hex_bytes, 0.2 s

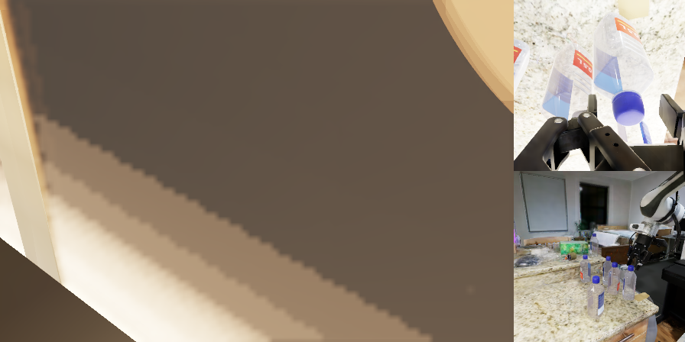R 42 562 1119, -28 92 -26, 66 -1 -75, 61. Camera 739, 0 55 83, 100 0 0

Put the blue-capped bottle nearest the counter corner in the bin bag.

7FD7FD8178157F8800591
